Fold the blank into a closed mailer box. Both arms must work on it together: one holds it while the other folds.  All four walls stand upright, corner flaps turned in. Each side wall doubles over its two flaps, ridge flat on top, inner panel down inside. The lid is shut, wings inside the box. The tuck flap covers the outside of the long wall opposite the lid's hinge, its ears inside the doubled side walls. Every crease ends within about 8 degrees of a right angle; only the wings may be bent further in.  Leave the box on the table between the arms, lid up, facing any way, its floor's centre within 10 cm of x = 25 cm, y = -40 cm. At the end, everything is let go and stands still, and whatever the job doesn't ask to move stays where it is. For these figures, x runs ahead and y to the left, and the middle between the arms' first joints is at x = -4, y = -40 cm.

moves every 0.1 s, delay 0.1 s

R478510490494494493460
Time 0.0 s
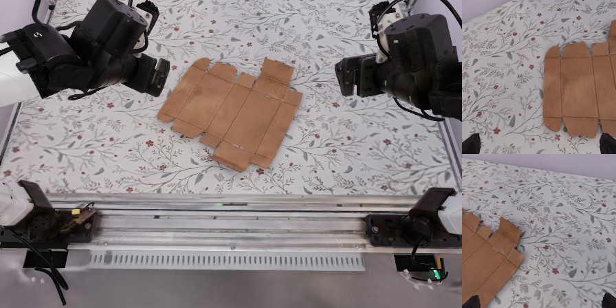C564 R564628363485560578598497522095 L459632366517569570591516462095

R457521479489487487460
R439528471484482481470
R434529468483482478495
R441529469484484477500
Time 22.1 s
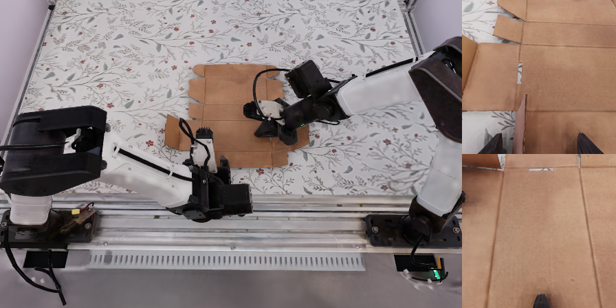C564 R518688356430572498498500600000 L489686339502556583600495501060

R502504499 L487494500505499505500
R502504499 L490494500505499503500
R502504499 L492495500504499502500
R502504499 L494497500503499502500
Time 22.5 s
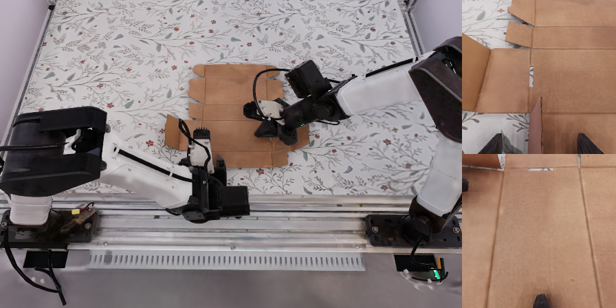C564 R518688356430572498498500600000 L486685339499553585600499502060

R502504499 L495499500
R502504498 L497500500
R502504499
R502504499
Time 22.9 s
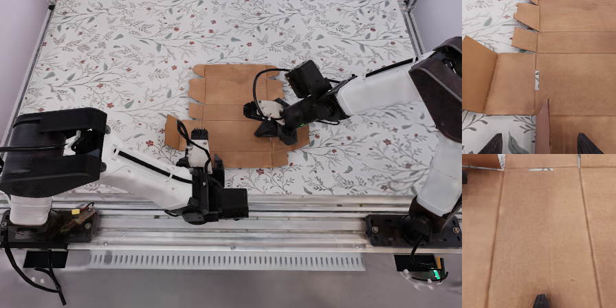C564 R518688356430572498498500600000 L485684339498551586600500503060

R502504499
R502504499 L498502499499500500460
R502504499 L495503498499500500460
R502504499 L496503498499500500460
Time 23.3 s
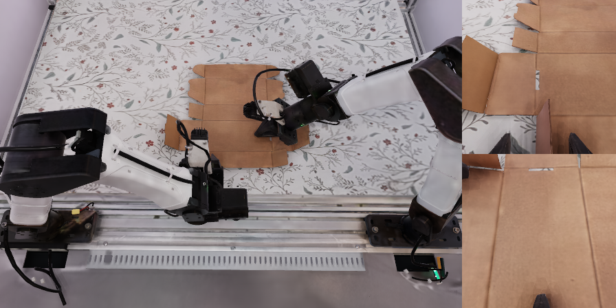C564 R518688356430572498498500600000 L485684339497551586600501503034

R502504499 L498502498499500499479
R502504498 L502500499499500498486
R503504498
R503504498
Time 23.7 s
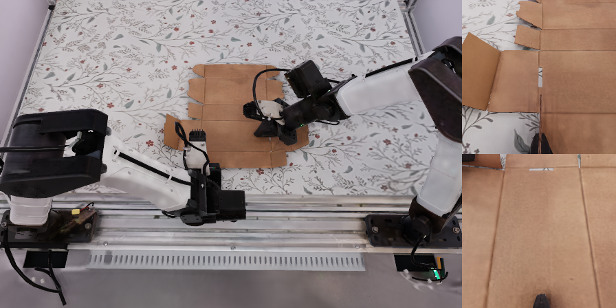C564 R518688356430572498498500600000 L484685338497551586600501502000

R503503498
R503503498 L501498501493500499500
R503503498 L501497502486500499500
R503503498 L501495504476500499500
R503503498 L502494505468501499500
R503503498 L502494507461501500500
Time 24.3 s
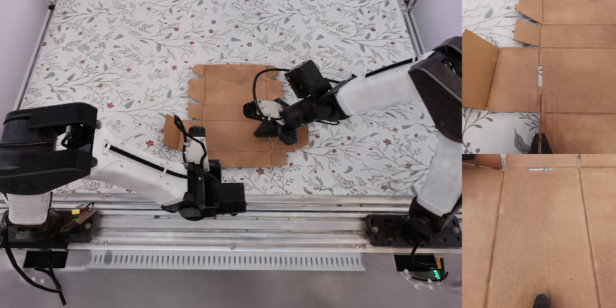C564 R518688356430572498497500600000 L484684339498560580600500503001

R502503498 L502494508458502501500
R502503498 L502495509455502501500
R502503498 L501496510454502500500
R502503498 L502498510454502500500
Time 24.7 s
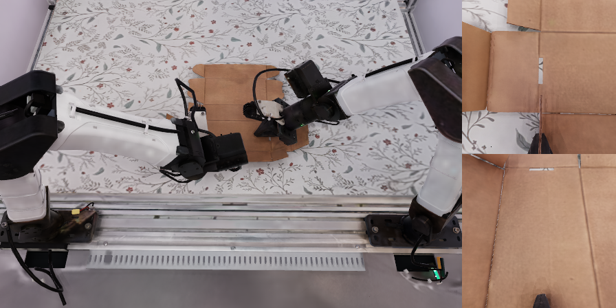C564 R518688356430572498498500600000 L483682342497586551600501504000

R502503497 L502499509454503500500
R503503497 L503504506454504500500
R503503497 L503506505454504499500
R502503497 L503507504456503498500
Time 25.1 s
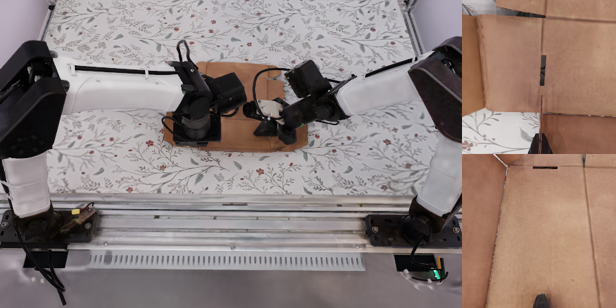C564 R518688357430571499498499600000 L483681346497599511600502504001

R502503497 L503507503458503497500
R502503497 L503506501464502497500
R502503497 L503506499468502497500
R502503497 L503504496478502497500
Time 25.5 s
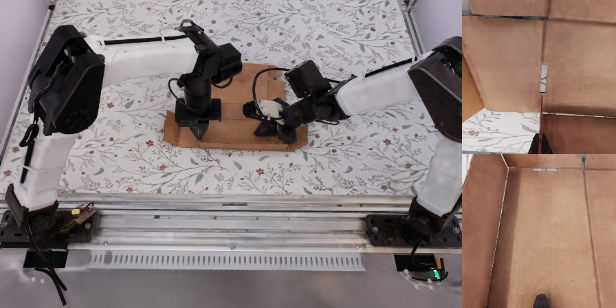C564 R518688357430571499498499600000 L483682350498596474600503504001

R502502497 L503504495486502497500
R502502497 L503503494491501497500
R502502497 L504504495493501497500
R502502497 L504504495493501497500
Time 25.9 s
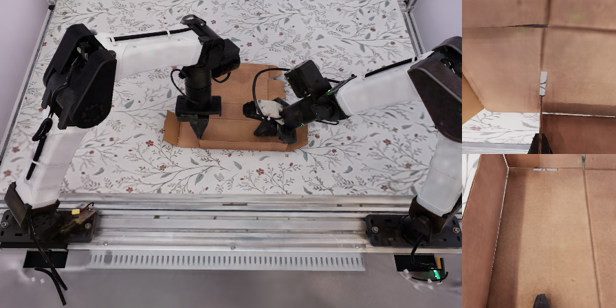C564 R518688357430571499498499600000 L483682350498594465600503503001

R502502497 L504504495493501497500
R502502497 L504503495494500497500
R502502497 L503503494495500498500
R502502497 L503503494496500498500
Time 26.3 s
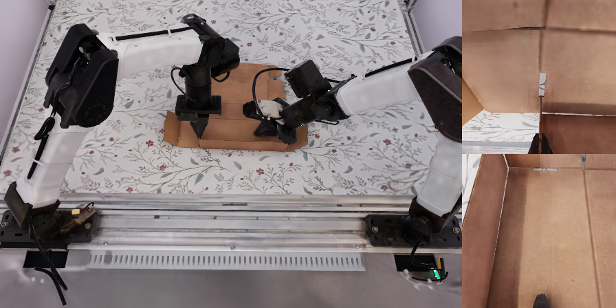C564 R518688357430572499498500600000 L483682350499593462600502503000

R502502497 L502503496
R502502497 L502503496
R502502498 L502503496
R502502497 L502503496
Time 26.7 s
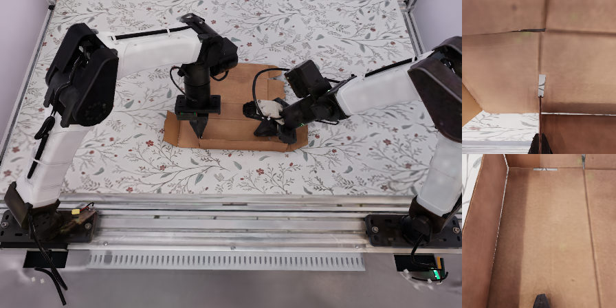C564 R518688357430572499498500600000 L483682350501592461600500503000

R502502498 L502502496
R502502498 L501502497
R502502498 L501502497
R502502498 L501502497
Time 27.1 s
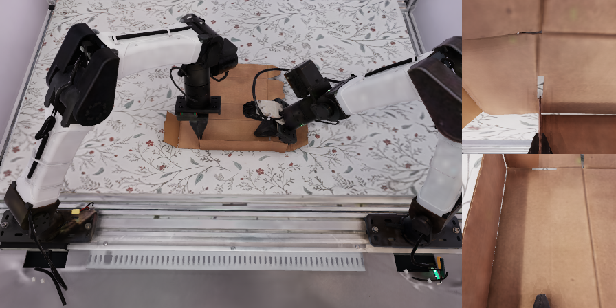C564 R518688356430572498498500600000 L483682350501592460600500502000

R502502498 L501502498
R502502498 L501502498
R502502498 L501502498
R502502498 L501502498
R502502498 L501502498
R502502498 L501502498
R502502498 L501502498
R502502498 L501502498
R502502498 L501502498
R502502498 L501501497504500500500
R502502498 L501500496508500500500
R502502499 L501500497508500500500
R502502499 L502499500508501501500
R502502501 L500499504506501502500
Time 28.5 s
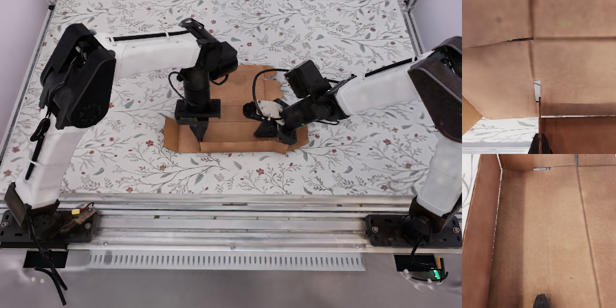C564 R518688356430571497497501600000 L484683348502592461600499503000

R502502501 L499498506506500501500
R502502501 L499498507506500501500
R502502501 L499498507505500501500
R502502501 L499498506505501501500
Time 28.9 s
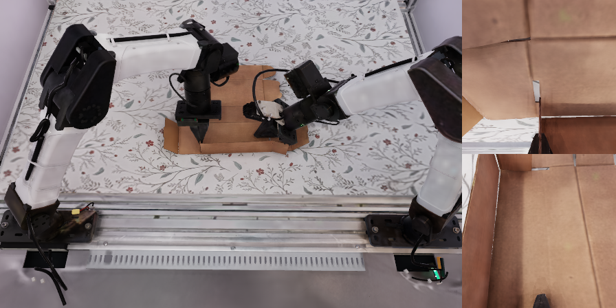C564 R518688356430571497497502600000 L484683347502592462600499503000

R502502501 L499498506505501501500
R502502501 L499498507505501501500
R502502501 L499498507505501501500
R502502501 L499498507505501501500
R502502501 L499498506505501501500
R502502501 L499498507505501501500
R502502501 L499497505512501501500
R502502501 L499496503519500501500
R502502501 L499496503519501501500
R502502501 L500496506515501501500
R502502502 L499498508509500502500
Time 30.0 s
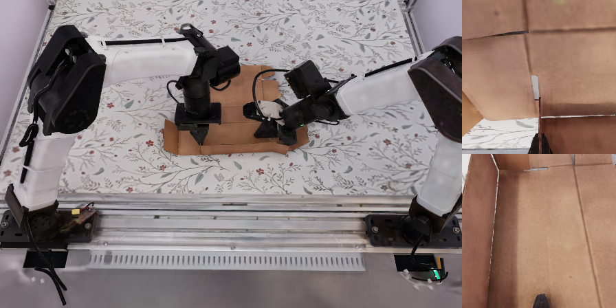C564 R518688355430571496497502600000 L484683346502596471600499502000

R502502503 L497498511507499501500
R502502503 L497497510506499502500
R502502503 L497497510506499502500
R502502503 L497497510506499501500
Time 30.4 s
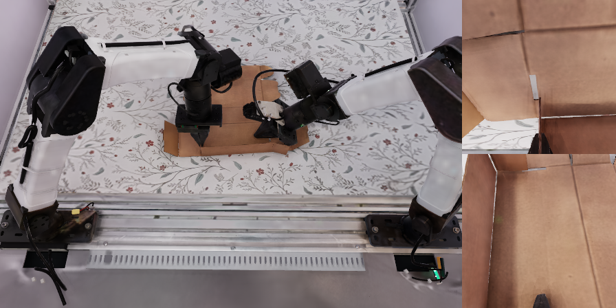C564 R518688355430571496497502600000 L484683345501596472600499502000

R502502502 L497497510506499501500
R502502502 L497498510506500501500
R502502502 L497498510506500501500
R502502502 L497498510506500501500
R502502502 L497497510506500501500
R502502502 L497498510506500501500
R502502502 L497497510506500501528
R502502502 L497498510506500501528
R502502502 L497496510506500501523
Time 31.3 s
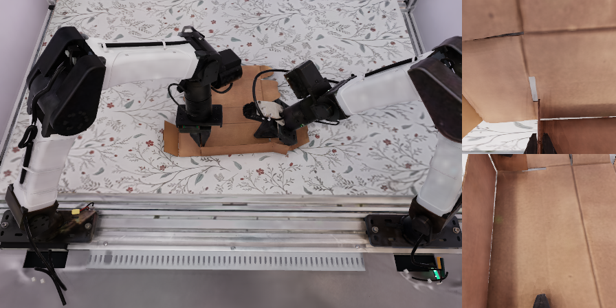C564 R518688355430571496497502600000 L484683345501596473600499502016

R502502502 L497493512505499501500
R502502502 L497492511504499500500
R502502502 L498491508503499499500
R502502502 L500491506
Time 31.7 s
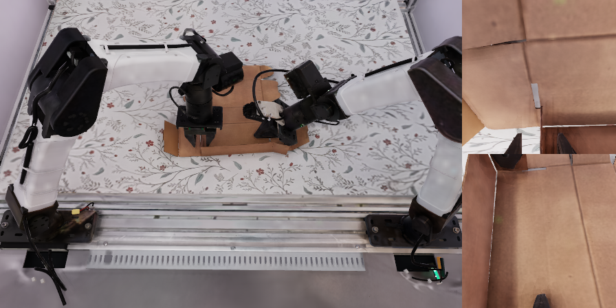C564 R518688355430571496497502600000 L484684346499597476600502501028

R502502502 L501487506
R502502502 L501483506
R502502502 L502470508
R502502502 L500460508
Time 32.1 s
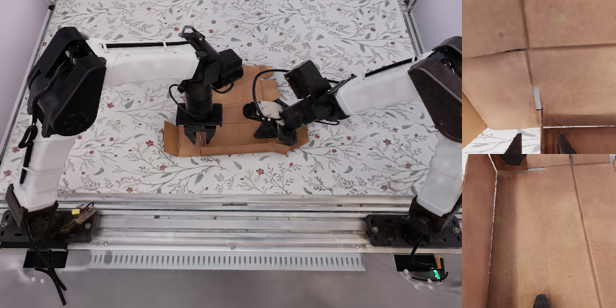C564 R518688355430571496497502600000 L484683348499597477600501502028

R502502502 L492450519502500486500
R502502502 L482447528502500473500
R502502502 L473449537503500462500
R502502502 L478451545505500454500
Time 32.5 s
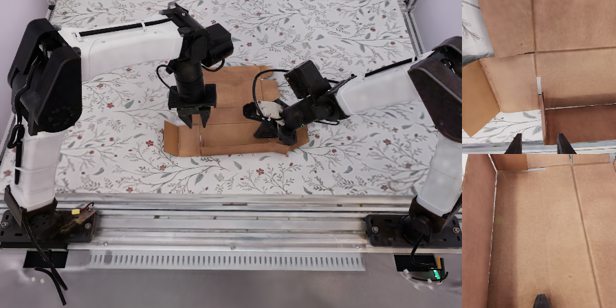C564 R518688355430571496497502600000 L480671355511597480599490506028

R502502502 L489473551507503451500
R502502502 L499494553507506451500
R502502502 L503510554508508451500
R502502502 L504515557509508451500
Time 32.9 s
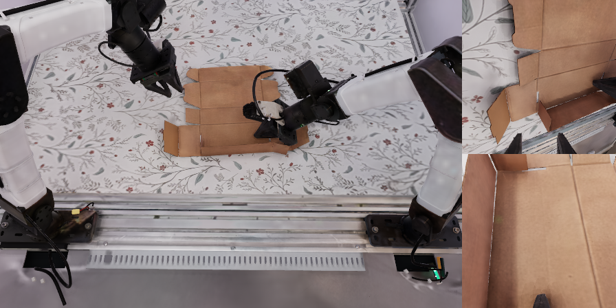C564 R518688355430571496497502600000 L469663371548587488587453512028

R502502502 L506525553509508455500
R502502502 L506531547509508459500
R502502502 L510542528508508469500
R502502502 L513549513508508478500
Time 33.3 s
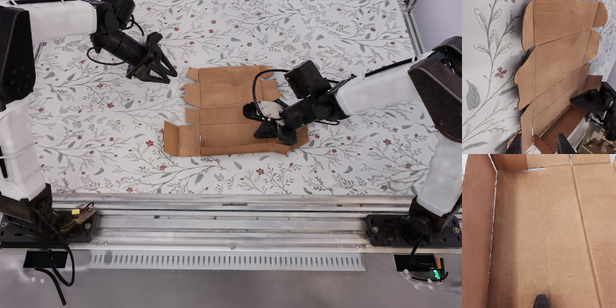C564 R518688355430571496497502600000 L465673388575566493566426510028

R502502502 L514534502507507484500
R502502502 L513516499506506488500
R502502502 L512500500506505490500
R502502502 L511494499505505491500
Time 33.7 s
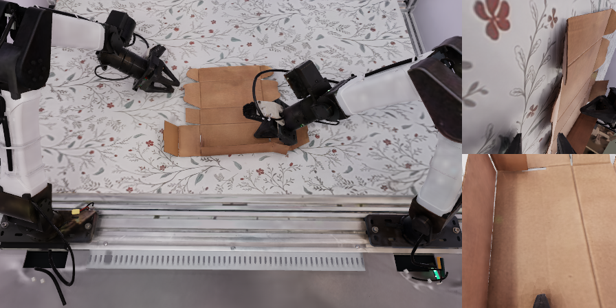C564 R518688355430571496497502600000 L465685390580559494560420507028

R502502502 L509496497504505492500
R502502502 L509496495503505492500
R502502502 L508497495502504493500
R502502502 L506500494500503495500
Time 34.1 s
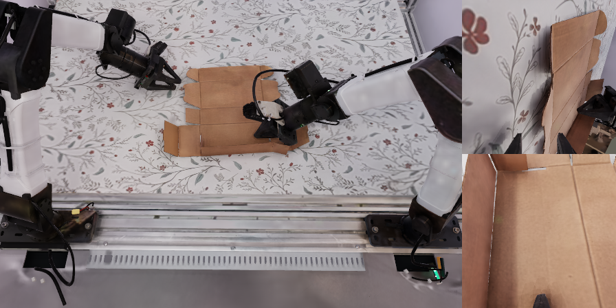C564 R518688355430571496497502600000 L466684391582556494556417502028

R502502502 L504501495499502497500
R502502502 L502502496
R502502502 L500503498
R502502502 L499503499
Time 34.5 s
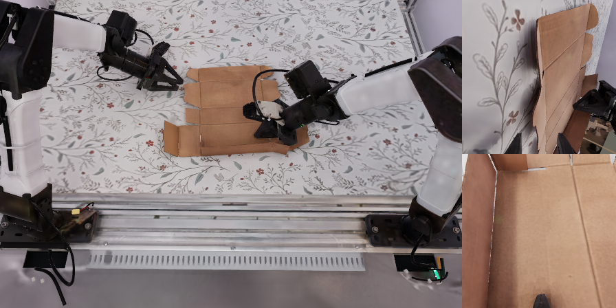C564 R518688355430571496497502600000 L468683390585553493553415500028

R502502502 L499502500
R502502502
R502502502
R502502502
R502502502 L499503497
R502503501 L498504495500498501500
R502503501 L498506492500497501500
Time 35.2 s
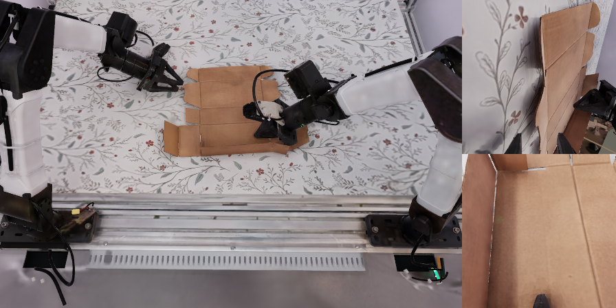C564 R518688355430571496497502600000 L467684390585553492553415501028

R502503501 L498504493500496501500
R502504500 L499501496502495501500
R502504500 L498503495501494503500
R502504500 L504502496500495504500
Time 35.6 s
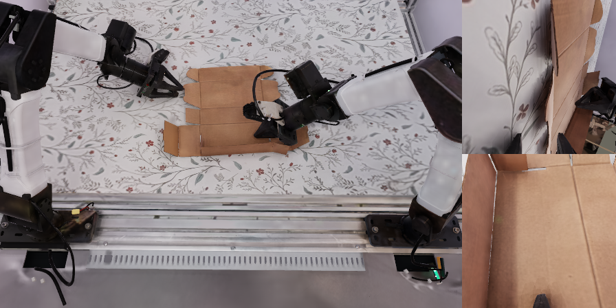C564 R518688355430571496497502600000 L467686387586550494550414501028

R502504500 L510502499499496505500
R502504500 L514502500499496505500
R502504500 L514502502500497505500
R502504500 L511502504500496505500
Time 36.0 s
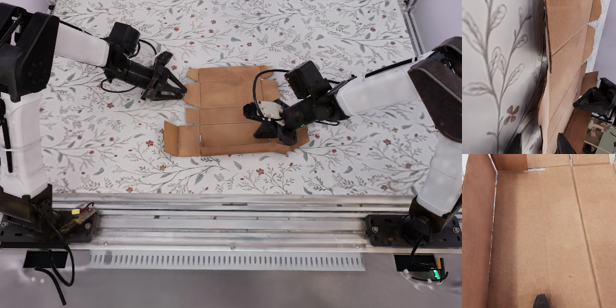C564 R518688355430571496497502600000 L471686385587550494550413502028

R502504500 L505502506500496505500
R502504500 L504502507500496505500
R502504500 L505502507501496504500
R502504500 L507502507501496504500
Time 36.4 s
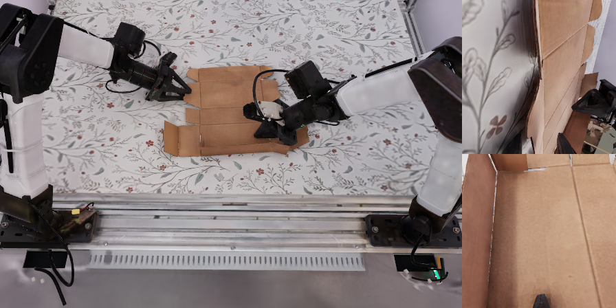C564 R518688355430571496497502600000 L473686385586550494550414503028

R502504500 L509502507501497504500
R502504500 L506502507501497504500
R502504500 L503502508501496504500
R502504500 L501502509502496504500
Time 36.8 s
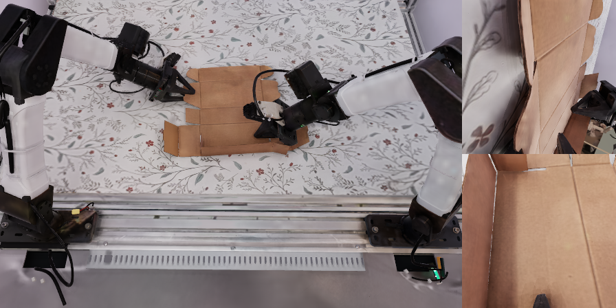C564 R518688355430571496497502600000 L476686384586550493551414503028

R502504500 L500502509502496504500
R502504500 L500502509502497504500
R502504500 L499502509502497503500
R502504500 L499502509502497503500
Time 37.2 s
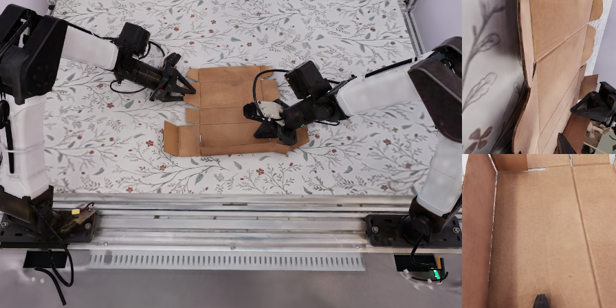C564 R518688355430571496497502600000 L476686385586551494551414504028

R502504500 L499502508502497503500
R502504500 L499502506502498503500
R502504500 L499502504
R502504500 L499502502
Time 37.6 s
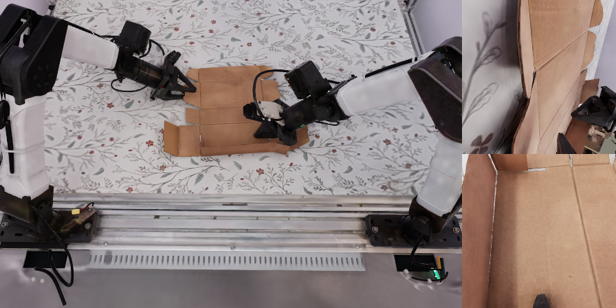C564 R518688355430571496497502600000 L476686386585552496552415503028

R502504500 L499501501
R502504500 L499501500
R502504500
R502504500 L499501499
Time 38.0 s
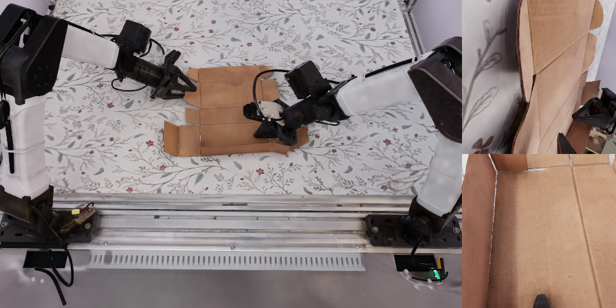C564 R518688355430571496497502600000 L476686387585553497553415503028

R502504500 L499501499
R502504500 L499501499
R502504500 L499501499
R502504500 L499501499
R502504500 L499501499
R502504500 L498501499499500500472
R502504500 L498500498499500500472
R502504500 L499498497499501499485
R502504500 L499500496
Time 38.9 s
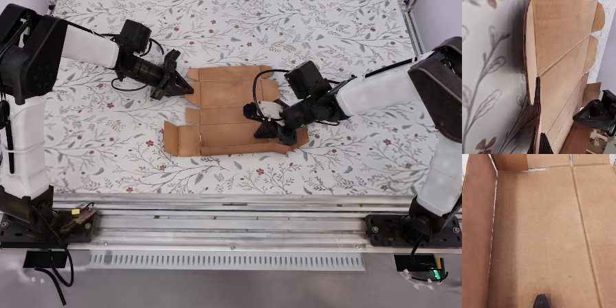C564 R518688355430571497497502600000 L476686387584554498554416503001

R502504500 L499500496
R502504500 L499500496
R502504500 L498497496503501497500
R502504500 L498494496506501494500
R502504500 L498489494512502490500
R502504500 L499484493516502487500
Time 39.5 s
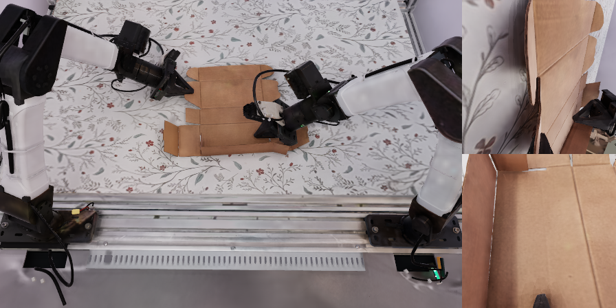C564 R518688355430571497497502600000 L476686387585552499552415501001

R502504500 L499478490520504484500
R502504500 L500473488523506480500
R502504500 L501468486526509477500
R502504500 L502463483529512475500
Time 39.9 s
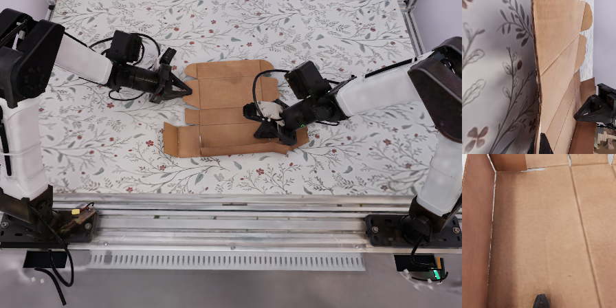C564 R517688355430571496496501600000 L475684386590544509544412484001

R502504501 L504459480531515474500
R503504501 L505456478534518473500
R503504501 L507455474535521474500
R503504501 L507457470536523476500
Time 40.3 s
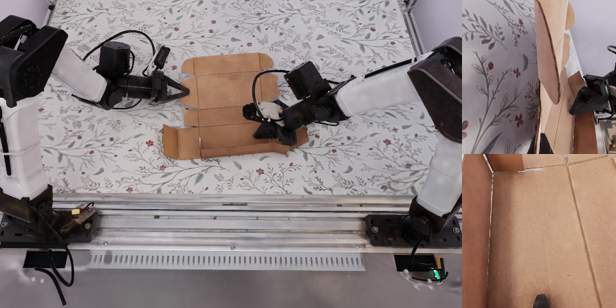C564 R517688355430571496496501600000 L474680383595527514531413461001

R503504501 L506460467536520482500
R503504501 L507461464535518488500
R503504501 L507468464531515492500
R503504502 L507471464528514495500
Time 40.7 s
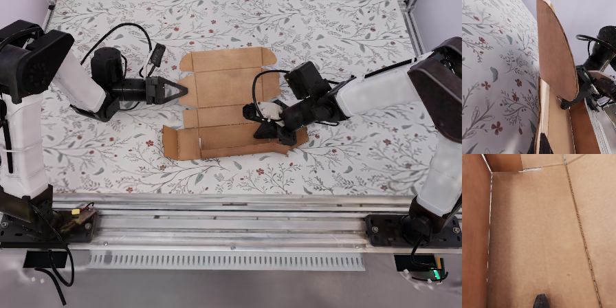C564 R517688355430571496496501600000 L474674379598514512518425436001

R503504502 L507476466522513496500
R503504502 L507480469518512497500
R503504502 L507485474512512497500
R503504502 L506487477508511497500
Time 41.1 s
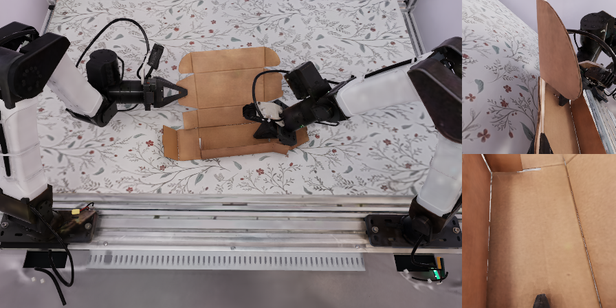C564 R517688355430571496496501600000 L475670375599512511516439422001

R503504502 L506489479505511497500
R503504502 L506489479504511497500
R503504501 L506489479503511497500
R503504501 L506489479503511497500
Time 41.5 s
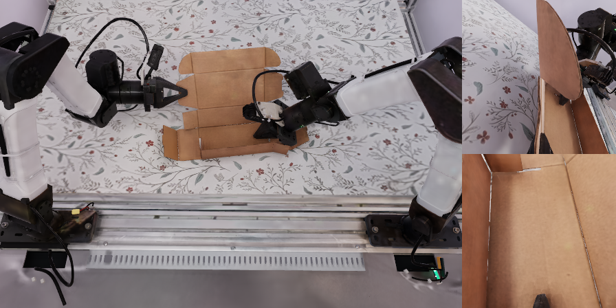C564 R517688355430571496496501600000 L475670375599512511516442420001

R503504502 L506489480502510497500
R503504502 L506490481501510497500
R503504502 L505493484501509497500
R503504501 L504496489500507498500
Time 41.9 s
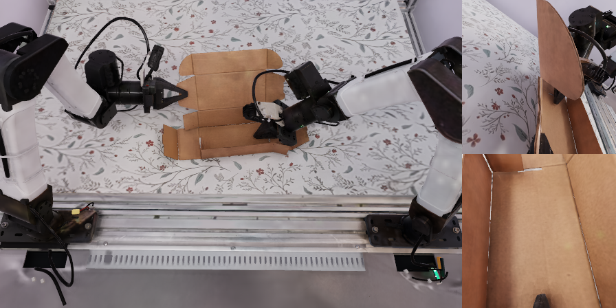C564 R517688355430571497496501600000 L475668372599510507512444418001

R503504501 L502499494499504499500
R502504501
R502504501 L498501505
R502505500 L498501506499497501500
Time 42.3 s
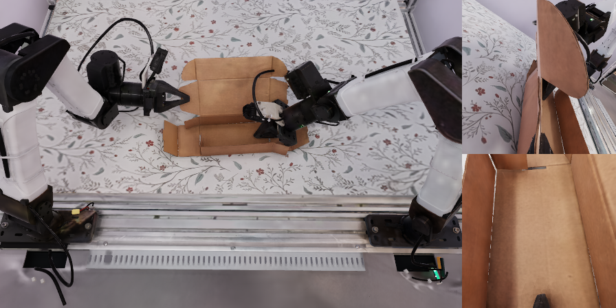C564 R517688355430571497496501600000 L477667368600508500505444417001

R502505500 L498501507499497500500
R502504500 L498501506499497500500
R502504501 L498501506499497500500
R502504501 L498501506
